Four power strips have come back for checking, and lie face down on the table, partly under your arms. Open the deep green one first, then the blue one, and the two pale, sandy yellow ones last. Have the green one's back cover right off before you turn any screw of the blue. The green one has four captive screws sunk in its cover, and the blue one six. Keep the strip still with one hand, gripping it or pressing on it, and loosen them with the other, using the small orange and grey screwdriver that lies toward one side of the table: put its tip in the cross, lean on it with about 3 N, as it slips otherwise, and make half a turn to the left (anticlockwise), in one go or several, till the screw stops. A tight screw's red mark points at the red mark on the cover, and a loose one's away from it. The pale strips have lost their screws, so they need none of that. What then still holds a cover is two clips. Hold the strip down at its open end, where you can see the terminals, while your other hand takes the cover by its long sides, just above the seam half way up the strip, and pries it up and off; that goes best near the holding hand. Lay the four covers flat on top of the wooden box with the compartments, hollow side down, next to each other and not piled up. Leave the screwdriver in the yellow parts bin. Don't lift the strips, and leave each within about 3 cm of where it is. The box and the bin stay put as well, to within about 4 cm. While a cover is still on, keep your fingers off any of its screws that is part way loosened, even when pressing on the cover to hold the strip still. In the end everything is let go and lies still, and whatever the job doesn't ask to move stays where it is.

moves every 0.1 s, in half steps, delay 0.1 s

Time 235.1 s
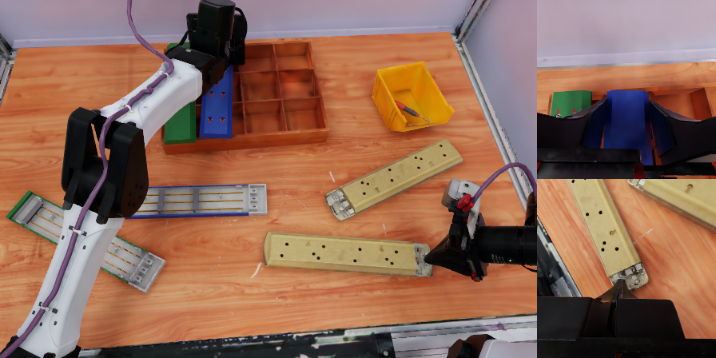C562 R577662304426563524547522585000 L483664419497543590600502502063

L481484513514486496490
L481488513511486497490
L480486510511486497490
L481480513511486497490
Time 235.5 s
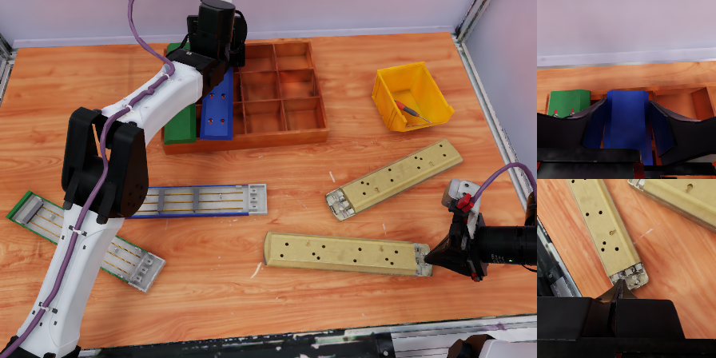C562 R577662304426563524547522585000 L483665419497543590600502502063

L481478513511486497490
L481478513511486497490
L484480511511488497490
L489484509508490496490
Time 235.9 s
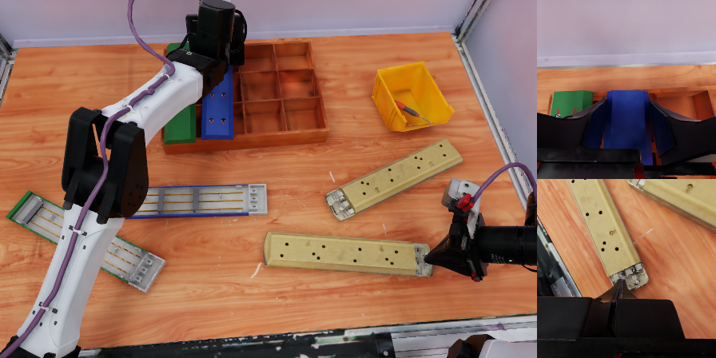C562 R577662304426563524547522585000 L482663420494540591600502506063

L492490504505494497490
L496498501
hold
hold
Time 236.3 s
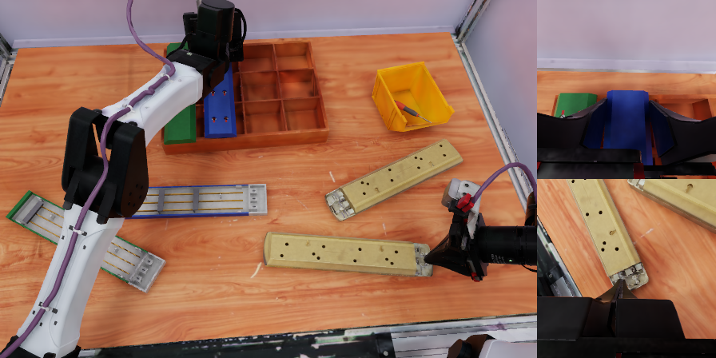C562 R577662304426563524547522585000 L481662421491538592600500509063

hold
hold
hold
hold
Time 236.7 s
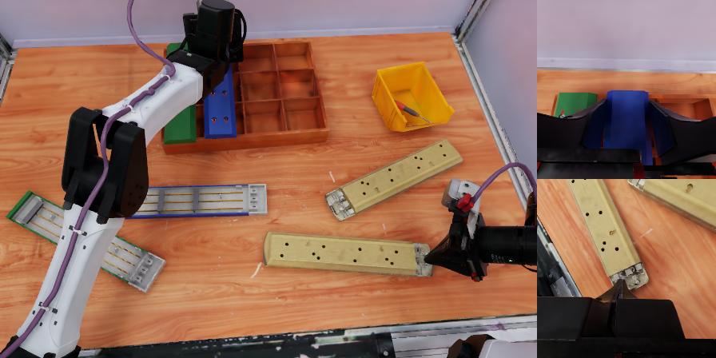C562 R577662304426563524547522585000 L481663421491538592600501509063

L503496499
L503496499
L503496499
L503496499
L503494499
L502494501
L502494501
L502494501
L502494501
L500498500
L500502500
L500502500500500500516
L500502500500500500516
L500502500500500500515
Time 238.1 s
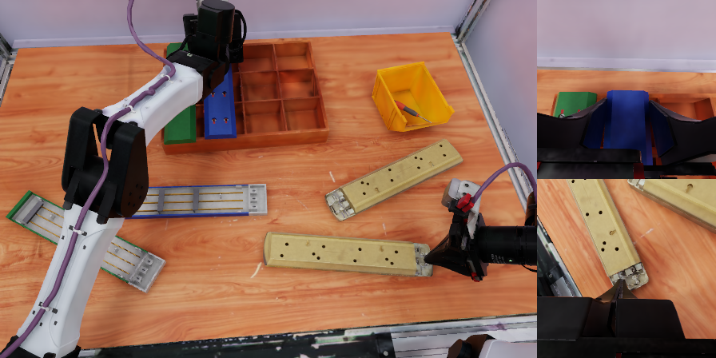C562 R577662304426563524547522585000 L481663421491538592600501509076

hold
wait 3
L500476500
L500450500
L501416490
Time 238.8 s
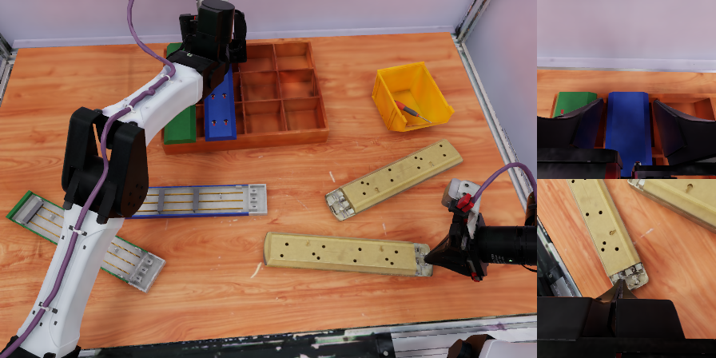C562 R577662304426563524547522585000 L481662420491539591600501509078

L502378482
L518372451503510499500
L533368427503518499500
L553400410504528499500
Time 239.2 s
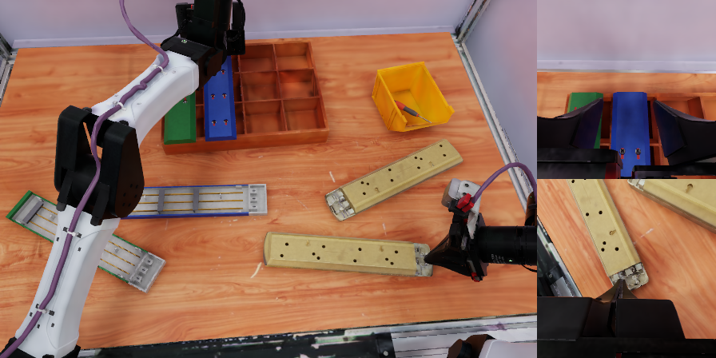C562 R577662304426563524547522585000 L481649413494541591600502506078

L569436413505534497500
L573480421504538499500
L552504452502530501500
L547506453502530501500
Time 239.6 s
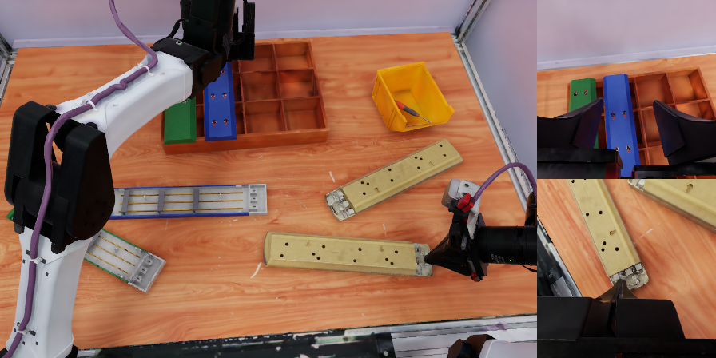C562 R577662304426563524547522585000 L490647400509543590600501490078

L550490451506532500500
L558482433507536498500
L552464452509528497500
L559460450512532496500
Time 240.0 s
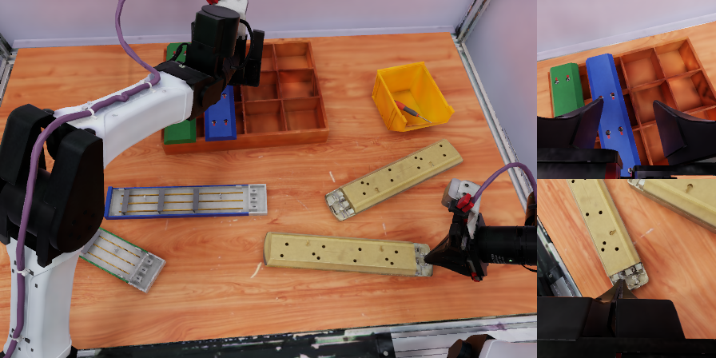C562 R577662304426563524547522585000 L495650391519545587598501478078

L559468448511532497500
L559486431506536500500
L549486449506528500500
L554482446507532498505
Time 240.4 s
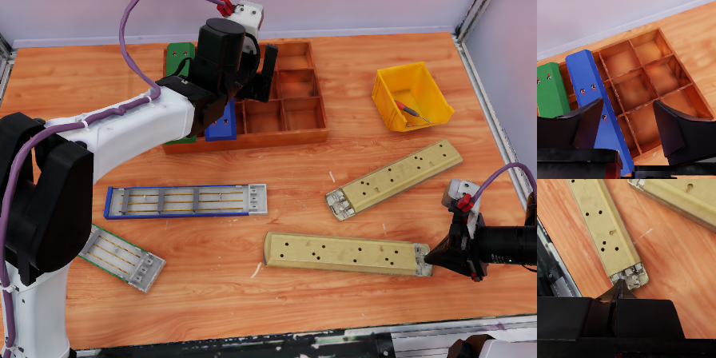C562 R577662304426563524547522585000 L503649381533544583593500463078

L554482444507532498505
L557486430505536497500
L549482447505530497500
L555482442507532498500
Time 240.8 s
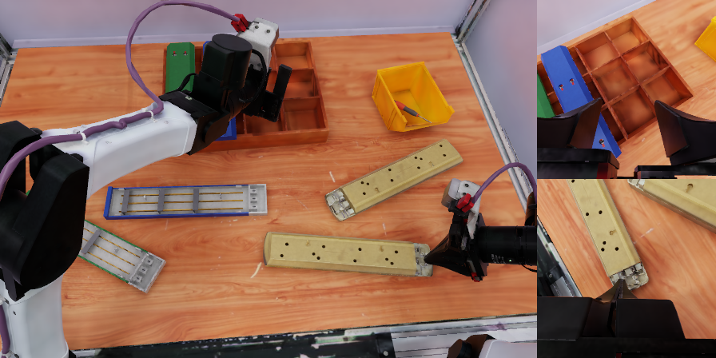C562 R577662304426563524547522585000 L509650372544545578587500451082

L555484442507532498500
L558492427505536497500
L549490442505530497500
L551488441505532497500
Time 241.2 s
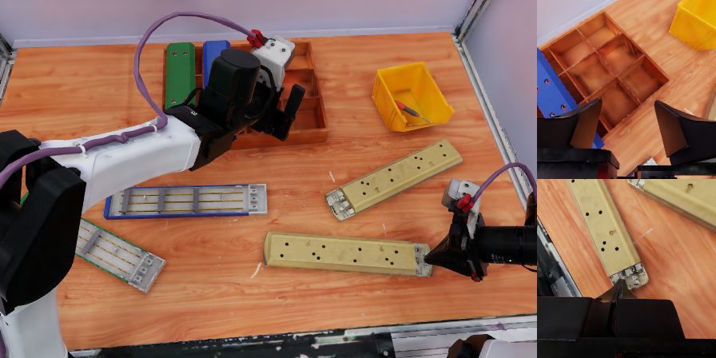C562 R577662304426563524547522585000 L515651363554545571580499440082

L551486441505532497500
L558492427505538497500
L549490441505530497500
L553490437505532497500
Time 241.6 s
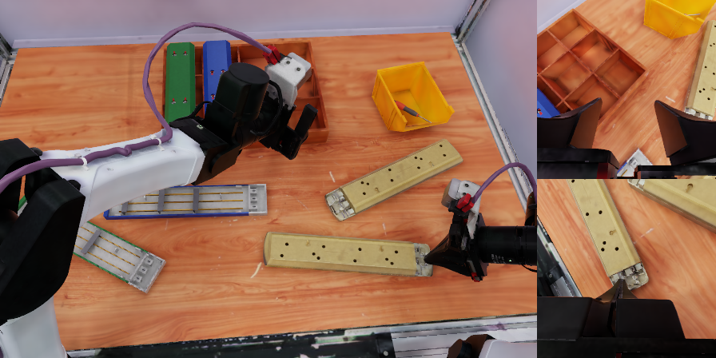C562 R577662304426563524547522585000 L521652354563545563571499429082

L553490437505534497500
L556494426505538497500
L546492439505530497500
L549492434505532497500
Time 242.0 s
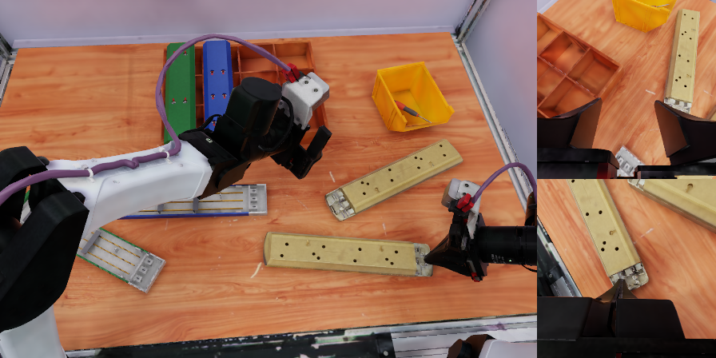C562 R577662304426563524547522585000 L528653345572546553560498420082

L549492434505534497500
L555494424503538497500
L546492437503530497500
L547494434503532499500
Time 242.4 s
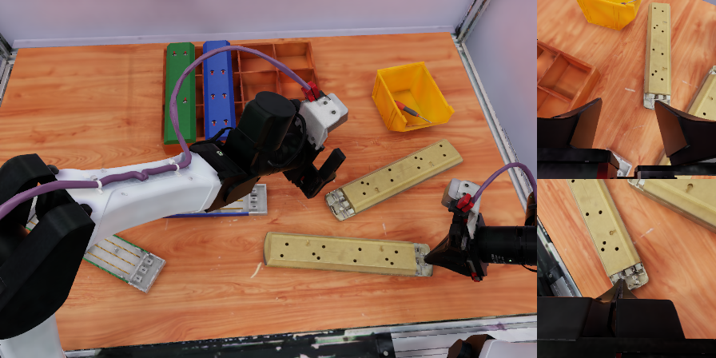C562 R577662304426563524547522585000 L534654335579546542548498412082

L546498431503534499500
L553502423503538499500
L542502436503532499500
L544506432500532500500
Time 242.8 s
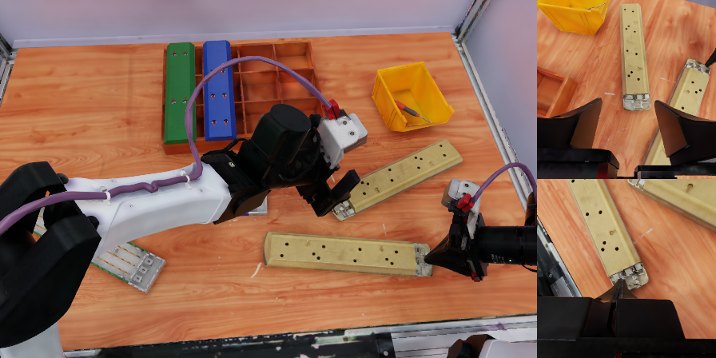C562 R577662304426563524547522585000 L541654325585544529534498406082

L546510431500534500500
L554514421499538502500
L544516437499532502500
L549520434499532504500
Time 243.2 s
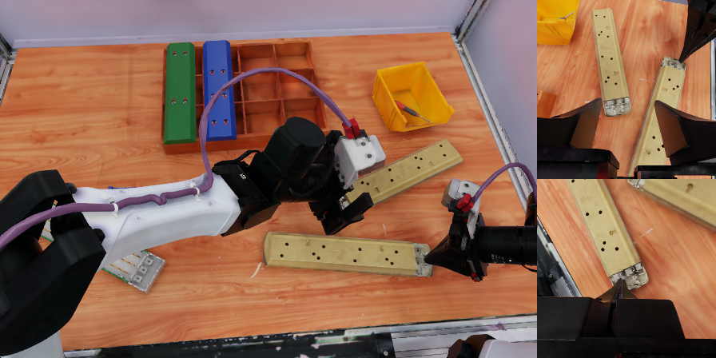C562 R577662304426563524547522585000 L547653315588543517520498402082

L549526434497534503500
L557528424496538505500
L546528437496532505500
L546534437496530505500
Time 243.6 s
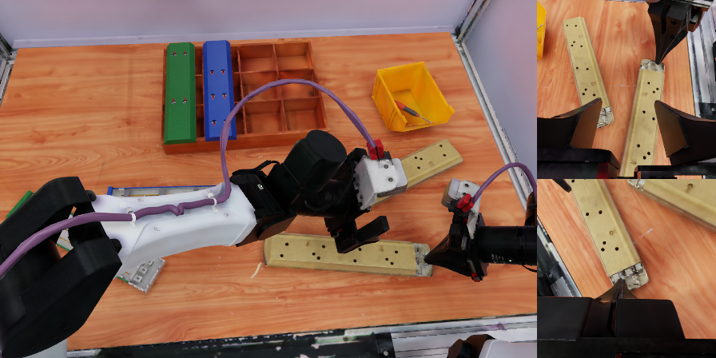C562 R577662304426563524547522585000 L553655306590544505507497400082

L539540446497526503500
L540544450499526504500
L536544455499524504500
L532538468499518502500
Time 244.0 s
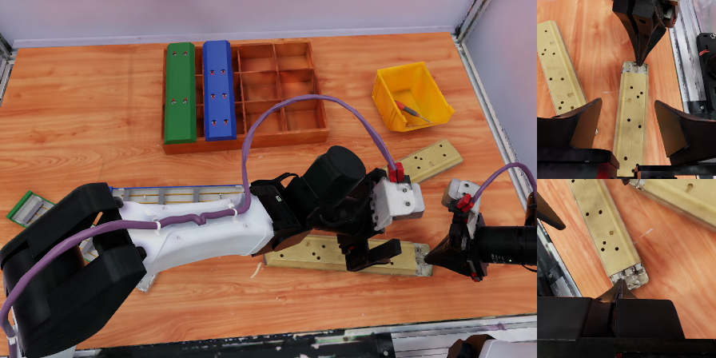C562 R577662304426563524547522585000 L557659301589545497498496400082

L525536481500512500500
L520536492500508500500
L520532496501508498500
L521530494501508498500
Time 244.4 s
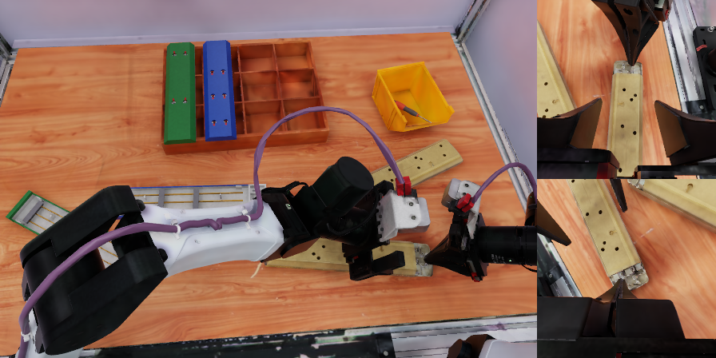C562 R577662304426563524547522585000 L558664299588546494496495400082

L522526492501508498500
L523524493501508496500
L523522493501508496500
L521518494501506496500
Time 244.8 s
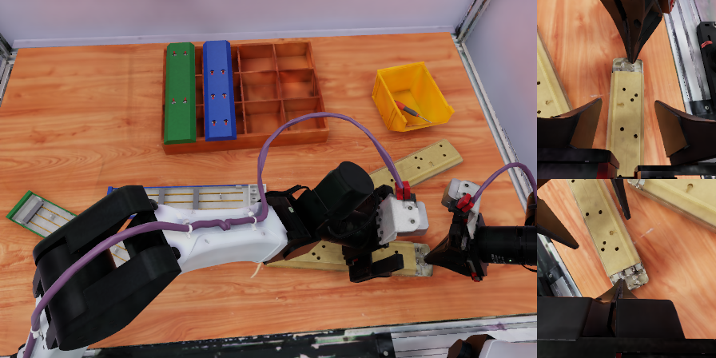C562 R577662304426563524547522585000 L559666299588546494495495400082

L518512496501506496500
L516508495501506496500
L515508494501506498500
L515510494501506498500
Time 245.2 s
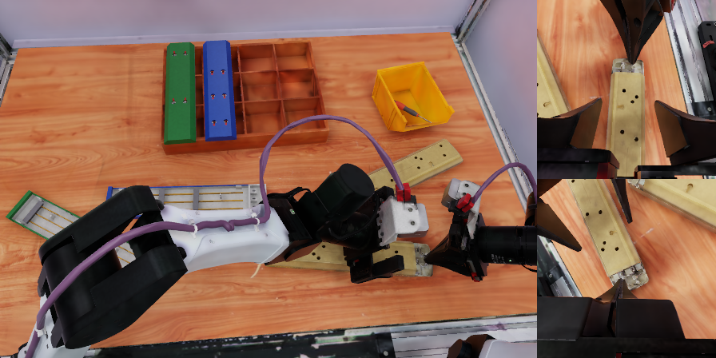C562 R577662304426563524547522585000 L559667299589546494495496400082

L513510494501506498500
L511510493
L506506494
L505500497
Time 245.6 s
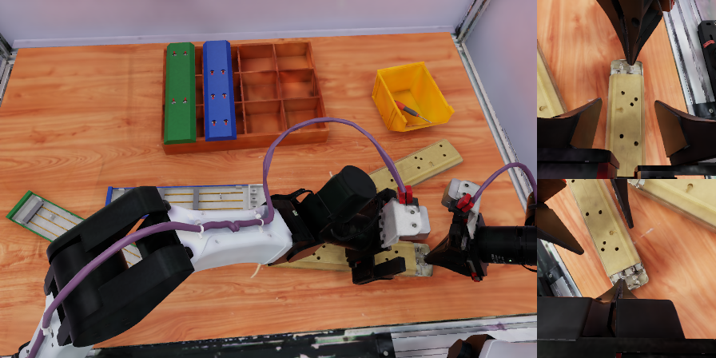C562 R577662304426563524547522585000 L561668298589546492493495400082

L504494501
L501496503
hold
hold
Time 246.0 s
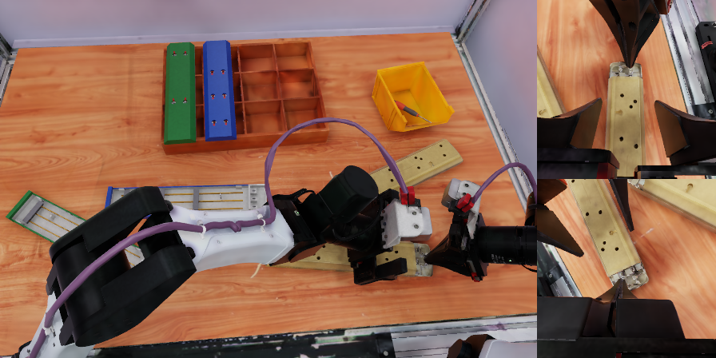C562 R577663304426563524547522585000 L561668298589545491492496400082

L497504501
L497502501
L497504501
L497504501
L497504501
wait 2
R501508503 L497506501
R503518505 L499510502
R503524505 L499512502
R503530505 L501514503
R501530503 L501510503
R502528501 L503508503
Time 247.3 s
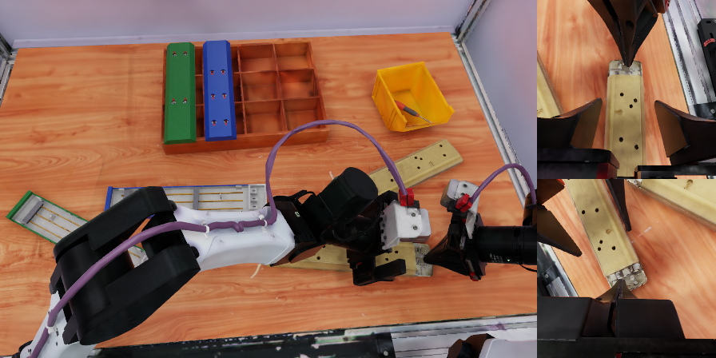C562 R577665304426563524547523585000 L561670298589546491492495400082

R502526501 L503506503
R500526500 L503506505
R509534492498498493500 L503508505500500500494
R515542486494496487500 L501508504500500500494
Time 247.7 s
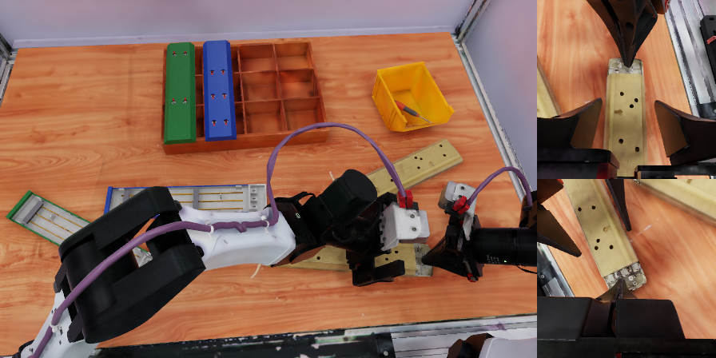C562 R577666304426563524547523585000 L561672298588546491492495400079

R519550481491494482500 L501508503500500500495
R519550481491494482500 L503502503
R522554478491494478500 L503500505
R527558475489494475500 L503500505
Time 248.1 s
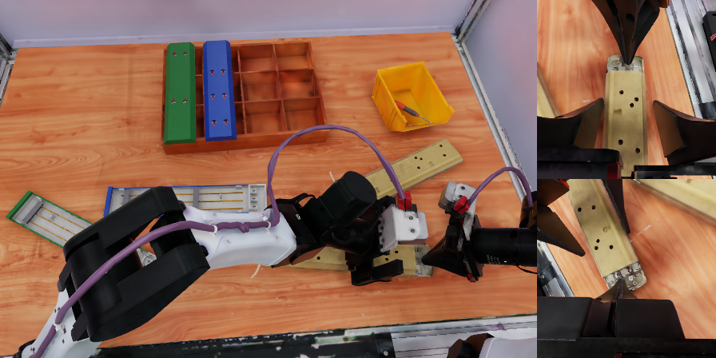C562 R578666304426563524547523585000 L561673298588547491492495400077

R530564472488492473500 L503500505
R535566472487492470500 L503498505
R539570471486490466500 L503500503
R544574468485490463500 L501500503
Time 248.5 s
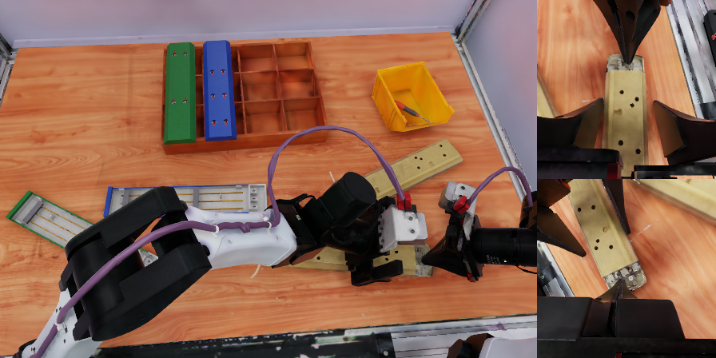C562 R578666304426563524548523585000 L561673298588546491492495400077

R544574468485488463500
R544574470487488464500
R544574470487488464500
R544574470487488464500
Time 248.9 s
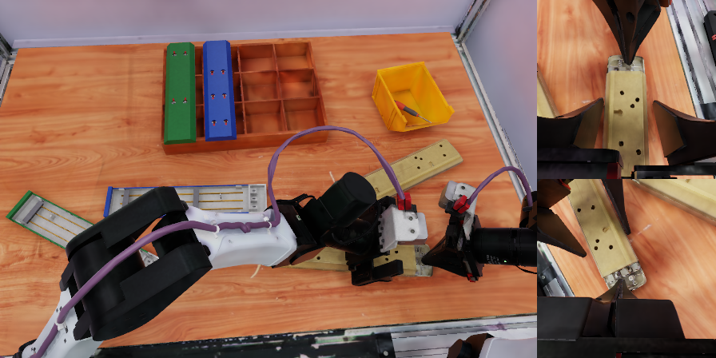C562 R578666304426563524548524585000 L562673298588546491492495400077

R544574468487488464500
R544574470487488464500
R544574470487488464500
R544574470487488464500
R544574470487488464500
R544574470487488464500
R544574470487488464500
R544572470487488464500 L499502504
R544572470487488462500 L498504506
R544572470487488462500 L498504506500500500460
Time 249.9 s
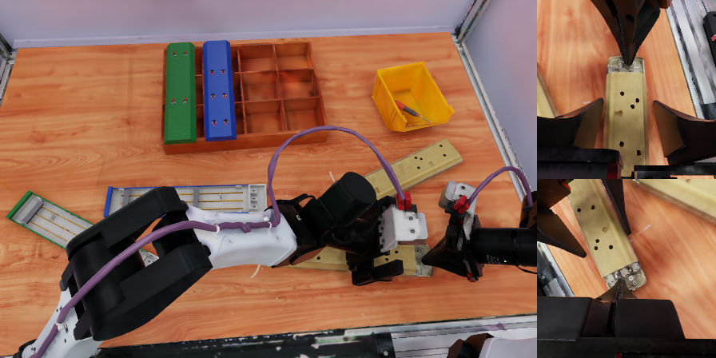C562 R578666304426563524548524585000 L562674298588546491492495400071

R544574468487488464500 L501502504500500500460
R544574470487488464500 L501498503500500500460
R544574470487488464500 L502498501500500500460
R544574470487488464500 L502498501500500500460
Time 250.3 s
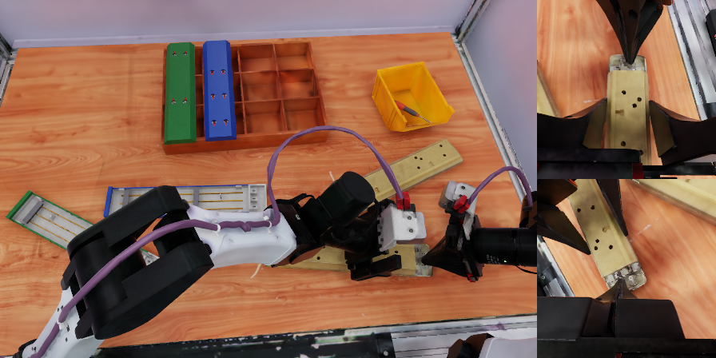C562 R578666304426563524548524585000 L561674299588546491492496400064

R544574470487488464500 L502498501500500500460
R544574470487488464500 L502490501499500491490
R544574470487488464500 L504482501499500483490
R544574470487488462500 L506474500499500478490
R544574470487488462500 L508466501499500472490
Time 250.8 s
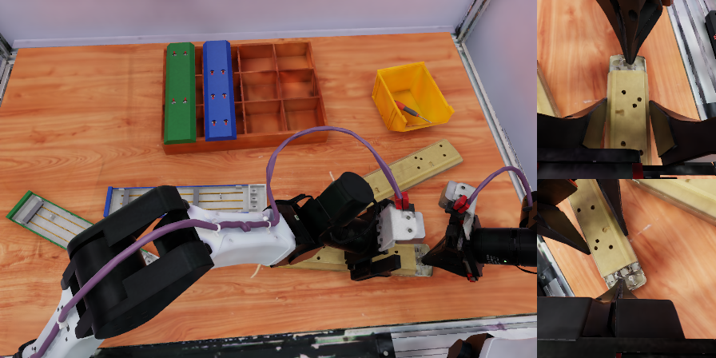C562 R578666304426563524548524585000 L561674299590543491492496400064

R544574470487488464500 L508458501498500474490
R544574468487488464500 L510450501499502472490
R544574468487488464500 L508442501498502474490
R544574470487488464500 L508434501498502474490
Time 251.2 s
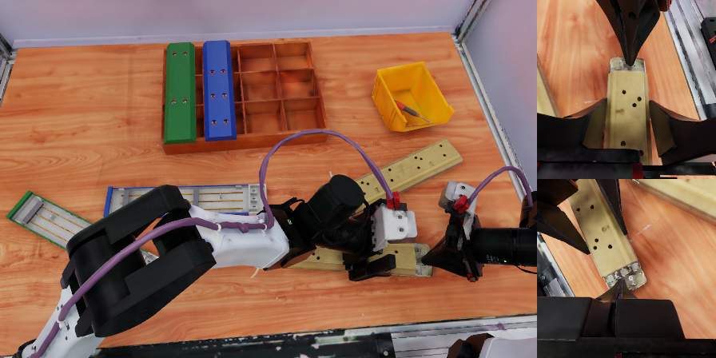C562 R578666304426563524548524584000 L561673299592537491492495400064

R544574470487488464500 L508438501499502477490
R544574470487488464500 L508440501501502479490
R544574470487488462500 L508444501502502482490
R544574470487488464500 L508446501504502482490
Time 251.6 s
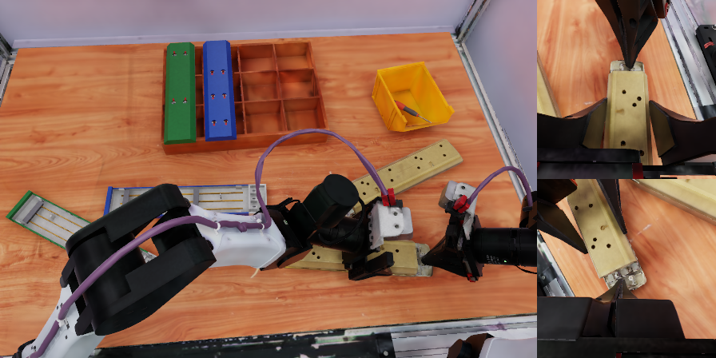C562 R578666304426563524548524584000 L561672299593534490492494401064

R544574470487488464500 L508446501503500484490
R544574468487488464500 L508448501505500485490
R544574470487488462500 L508450501504500487490
R544574470487488462500 L508452501504500489490
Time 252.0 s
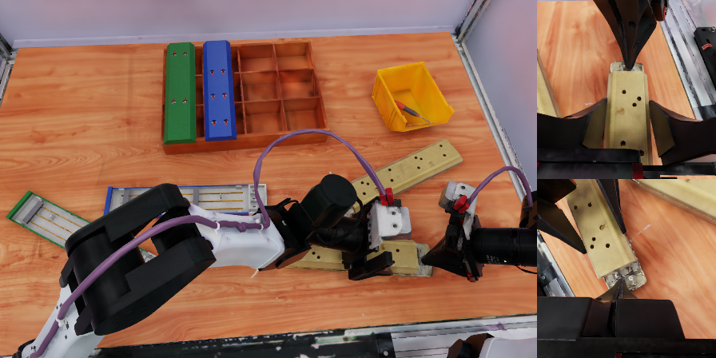C562 R578666304426563524548524584000 L562670298594532490491494401064

R544574468487488464500 L508456501504500489490
R544574468487488464500 L508466503504500493490
R544574468487488464500 L502494501
R544574468487488464500 L496524499497498508490
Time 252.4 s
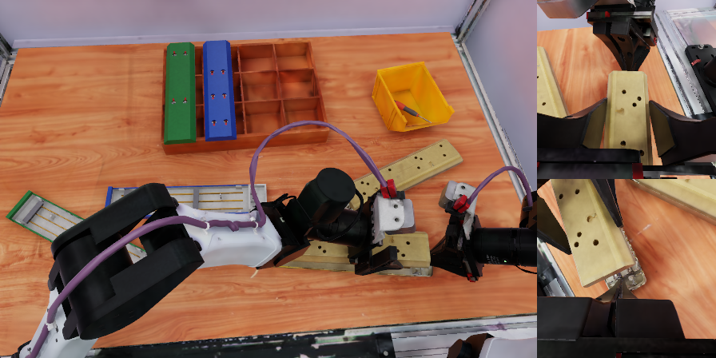C562 R578666304426563524548524584000 L564662299597524490490498400064

R544574468487488464500 L494534498494498511490
R544574468487486464500 L494532498495498509490
R544574470487486464500 L494532498497498509490
R544574470487486464500 L496528499497498509490
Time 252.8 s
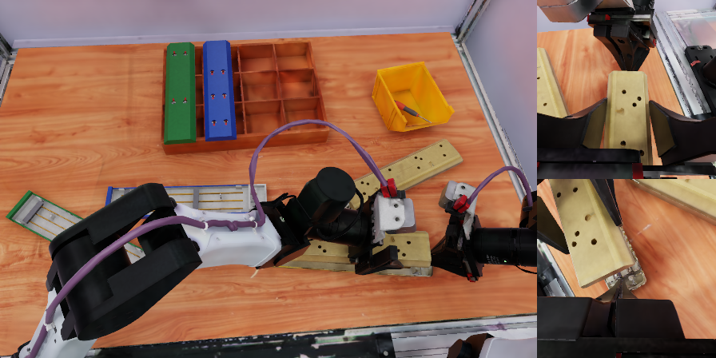C562 R578666304426563524548524584000 L563662299596525490490498400064

R546572471487488462500 L498526499497498508490
R546572471487488462500 L497522503
R546572471487488462500 L499516504
R544574470487488464500 L501512504
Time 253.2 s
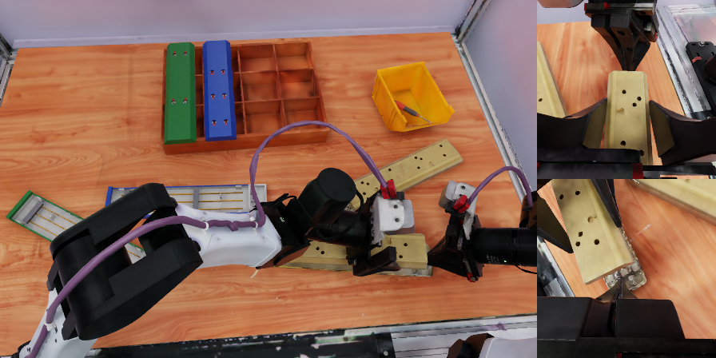C562 R578666304426563524548524584000 L562665299596528491491496400064

R544574468487488464500 L501504503
R544574468487488464500
R544574470487488462500 L502496501
R544574470487488464500 L502494501
